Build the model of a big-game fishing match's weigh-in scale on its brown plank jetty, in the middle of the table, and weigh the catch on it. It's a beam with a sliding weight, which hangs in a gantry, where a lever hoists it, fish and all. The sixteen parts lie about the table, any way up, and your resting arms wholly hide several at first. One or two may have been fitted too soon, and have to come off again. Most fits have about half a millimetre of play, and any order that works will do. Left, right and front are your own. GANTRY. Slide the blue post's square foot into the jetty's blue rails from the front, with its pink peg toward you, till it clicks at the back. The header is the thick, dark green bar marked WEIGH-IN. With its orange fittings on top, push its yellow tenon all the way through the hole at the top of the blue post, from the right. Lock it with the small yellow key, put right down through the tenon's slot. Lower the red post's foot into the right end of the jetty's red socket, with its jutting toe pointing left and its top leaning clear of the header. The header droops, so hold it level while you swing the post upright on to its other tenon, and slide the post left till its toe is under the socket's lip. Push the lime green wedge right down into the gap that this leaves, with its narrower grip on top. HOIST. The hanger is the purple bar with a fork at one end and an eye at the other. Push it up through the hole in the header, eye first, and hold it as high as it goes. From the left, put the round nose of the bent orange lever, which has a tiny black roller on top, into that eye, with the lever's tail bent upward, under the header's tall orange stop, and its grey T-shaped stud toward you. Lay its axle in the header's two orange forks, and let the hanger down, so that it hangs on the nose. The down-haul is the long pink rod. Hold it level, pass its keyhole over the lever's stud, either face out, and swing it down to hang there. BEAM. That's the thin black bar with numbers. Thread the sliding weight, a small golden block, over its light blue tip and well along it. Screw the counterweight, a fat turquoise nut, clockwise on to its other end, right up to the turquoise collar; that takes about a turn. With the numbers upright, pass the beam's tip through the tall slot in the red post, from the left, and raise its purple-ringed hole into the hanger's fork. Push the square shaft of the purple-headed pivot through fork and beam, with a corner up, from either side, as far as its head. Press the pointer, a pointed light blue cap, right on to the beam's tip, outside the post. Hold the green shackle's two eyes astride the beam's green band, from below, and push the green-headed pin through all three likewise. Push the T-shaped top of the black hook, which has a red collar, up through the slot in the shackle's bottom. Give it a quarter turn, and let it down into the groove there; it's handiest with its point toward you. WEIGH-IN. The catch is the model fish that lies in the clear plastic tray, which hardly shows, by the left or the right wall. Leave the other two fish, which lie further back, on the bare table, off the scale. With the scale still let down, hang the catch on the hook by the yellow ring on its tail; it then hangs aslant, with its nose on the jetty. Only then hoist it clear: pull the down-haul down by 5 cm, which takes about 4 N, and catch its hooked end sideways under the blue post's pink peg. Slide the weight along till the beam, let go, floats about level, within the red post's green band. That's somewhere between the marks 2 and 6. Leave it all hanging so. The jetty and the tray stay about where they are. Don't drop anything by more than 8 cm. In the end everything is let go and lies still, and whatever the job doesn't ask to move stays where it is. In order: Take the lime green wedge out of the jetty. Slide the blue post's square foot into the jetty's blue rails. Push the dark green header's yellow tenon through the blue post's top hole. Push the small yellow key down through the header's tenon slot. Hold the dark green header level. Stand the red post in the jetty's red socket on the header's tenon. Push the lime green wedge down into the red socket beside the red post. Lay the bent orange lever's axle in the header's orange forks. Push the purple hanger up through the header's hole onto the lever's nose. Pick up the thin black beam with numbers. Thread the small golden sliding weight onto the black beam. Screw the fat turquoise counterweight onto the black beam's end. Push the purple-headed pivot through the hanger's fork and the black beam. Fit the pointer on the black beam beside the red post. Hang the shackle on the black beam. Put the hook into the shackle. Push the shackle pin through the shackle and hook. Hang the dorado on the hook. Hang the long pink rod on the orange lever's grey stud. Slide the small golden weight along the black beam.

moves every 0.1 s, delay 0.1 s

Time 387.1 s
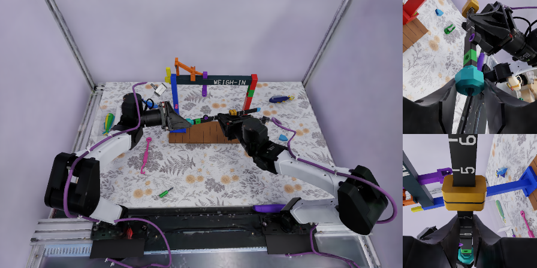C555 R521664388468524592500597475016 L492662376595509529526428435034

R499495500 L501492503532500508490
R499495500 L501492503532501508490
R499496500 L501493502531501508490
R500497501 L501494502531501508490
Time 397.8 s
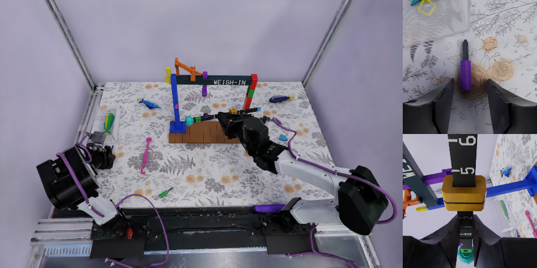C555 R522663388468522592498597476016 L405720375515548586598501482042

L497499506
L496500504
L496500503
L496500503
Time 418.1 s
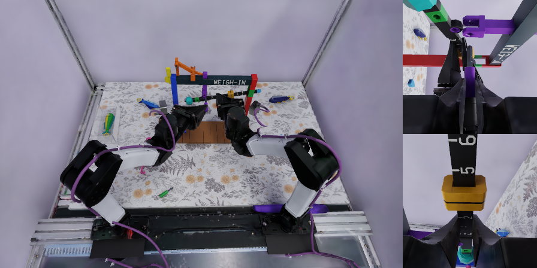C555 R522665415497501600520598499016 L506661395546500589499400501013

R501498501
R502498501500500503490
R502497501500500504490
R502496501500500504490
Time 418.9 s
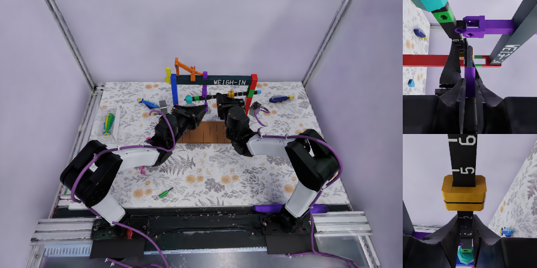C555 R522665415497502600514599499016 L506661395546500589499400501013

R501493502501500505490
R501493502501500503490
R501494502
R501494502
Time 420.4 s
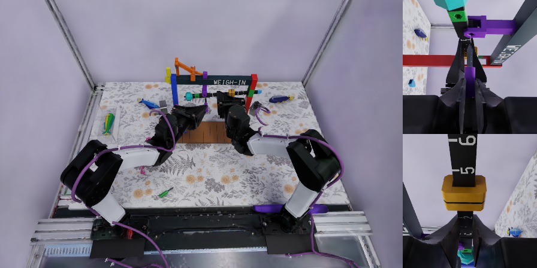C555 R522662415497501600510600499016 L506662395545501589500400502013

L496496510501497500490
L496494510501497500490
L497492508502497499490
L498492506
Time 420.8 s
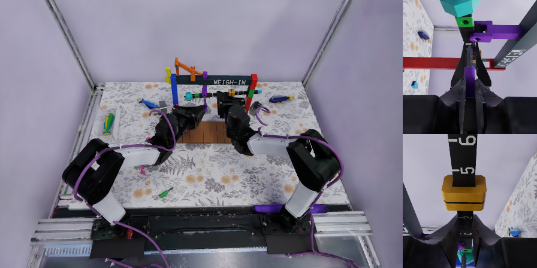C555 R522662415497501600510600499016 L506663396544502590500400502013

L498493505
L498493505
L498492504
L499492504
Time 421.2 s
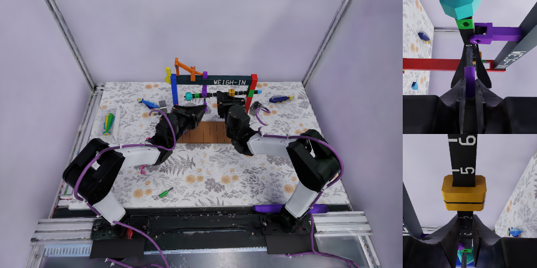C555 R522662415497501600510600499016 L505663397544502590500400502013

L499493503
L499495502
L499497501
L500498500
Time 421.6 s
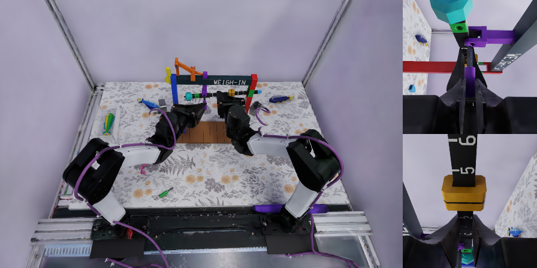C555 R522662415497501600510600499016 L505662398543501590500400501013

hold
hold
hold
hold
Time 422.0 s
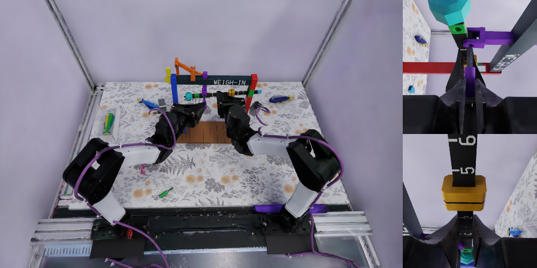C555 R522662415497501600510600499016 L505661398542500591499400501013

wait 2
L501500500
L501501501
L501500502
L500500503
L500500503
L500501503
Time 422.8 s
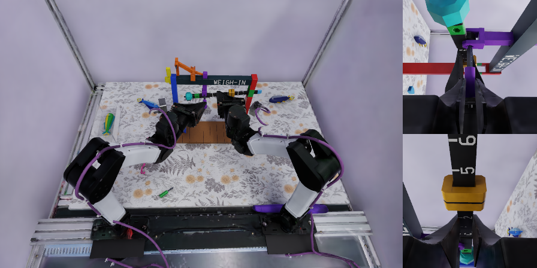C555 R522662415497501600510600499016 L505661399542500591499400500013

L500501503
L499501504500501501490
L499500504
L499501504
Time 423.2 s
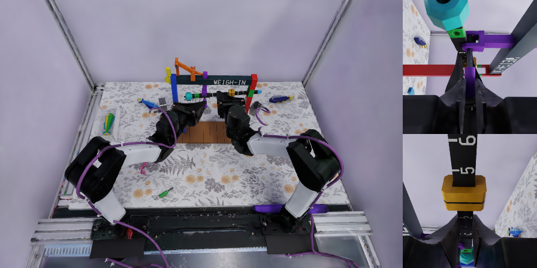C555 R522662415497501600510600499016 L505661400542500591500400500013

L500501503
L500500503
L500500503
L499500504
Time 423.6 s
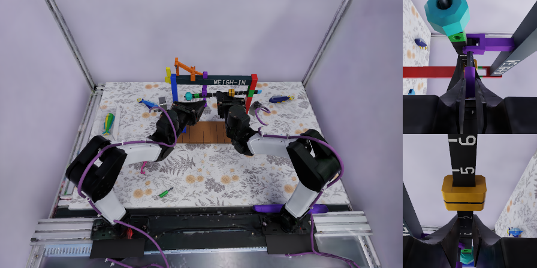C555 R522662415497501600510600499016 L505661401542500591500400500013

L499500504
L499500504
L499500504
L499500505
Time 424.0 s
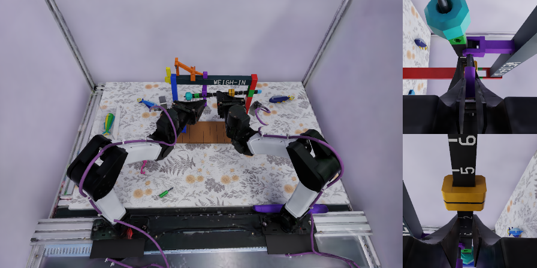C555 R522662415497501600509600499016 L505661402542500591500400500013

L499500507
L499500508
L499500507
L499500506
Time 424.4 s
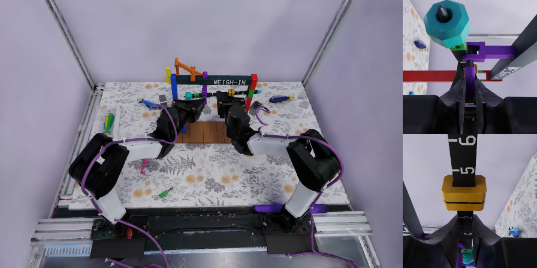C555 R522662415497501600509600500016 L505661404542500591500400500013

L499500505
L499500505
L499500505
L499500504
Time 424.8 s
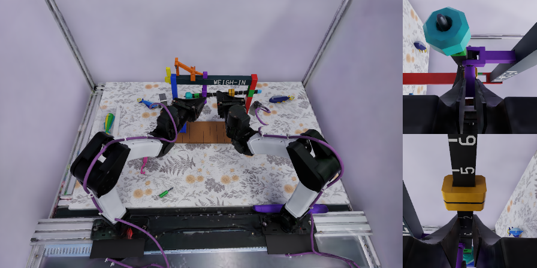C555 R522662415497501600509600500016 L505661405542500591500400500013

L499500504
L499500503
L499500503
L499500502
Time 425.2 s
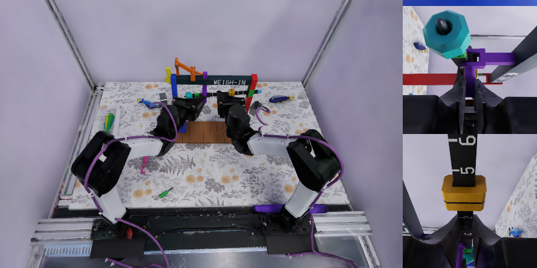C555 R522662415497501600509600500016 L505661405542500591500400500013

L499500502
L498500502
L498500502
L498500502
L499500502
hold
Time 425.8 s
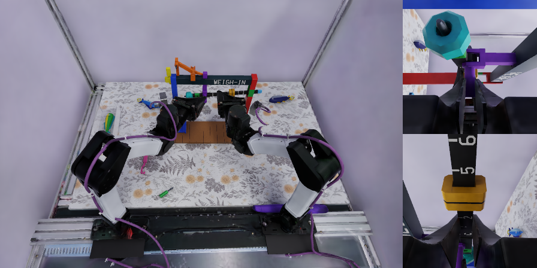C555 R523662416497501600509600500016 L505661406544500590500400500013

hold
hold
hold
L499500500500500500514
L499500500500500500514
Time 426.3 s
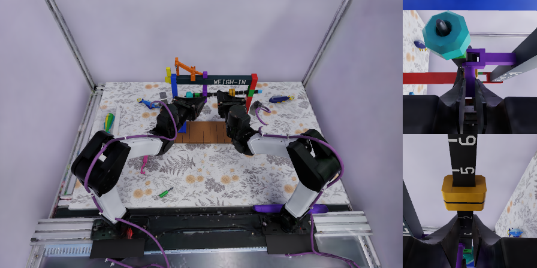C555 R523662416497501600509600500016 L505661406544500590501400500013

L499500500500500500513
L501502498
L503503497
L503503497
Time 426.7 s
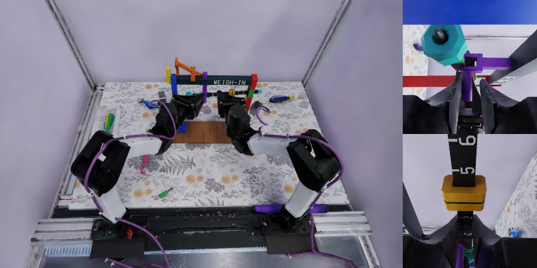C555 R522662416497501600509600499016 L504661407543500590500400500025

L503502497
L503502497
L503502497
L502503497
L501503498
L500502499
L500502499
L500502499
L500502499
L500502499
L500502499
L500502499
L500502499
L499502499
L499502499
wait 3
R500501500501500501490 L496499493
R500502500502499502490 L493499487
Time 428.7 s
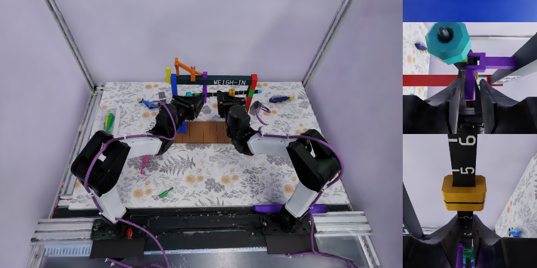C555 R522662416497501600509600500016 L504662406543501590501400501025

R500502501503499503490 L491498483
R501503500502499503490 L493492486
R502502500 L494492488
R502502500 L495492490
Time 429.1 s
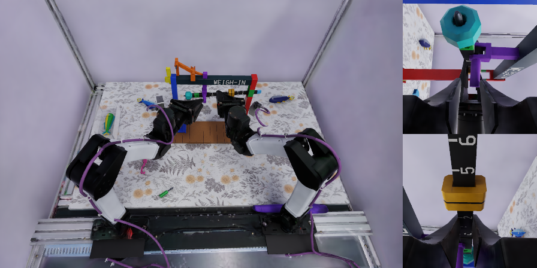C555 R522663416497498600508600502016 L502663402543502590501400502025

R502501500 L494492489
R502501500 L494490489
R502501500 L494488490503499499500
L494488491503499499500
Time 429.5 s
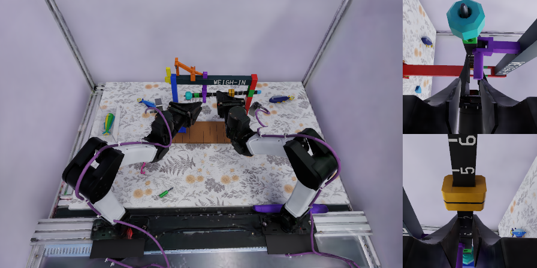C555 R522663416497498600507600502016 L501664399543503590502400502025

L494489492503499499500
L496489495503499499500
L497490497
L498490499
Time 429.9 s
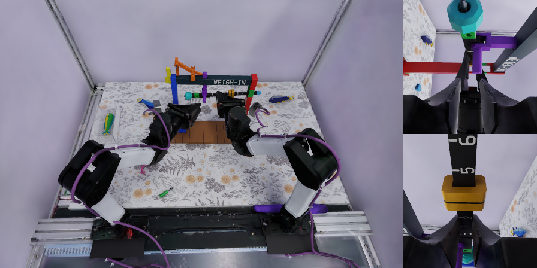C555 R522663416496498600506600502016 L500664397543503590502400502025

L498490499
L497490499
L497490499
L497491499
L498492500
L499496500
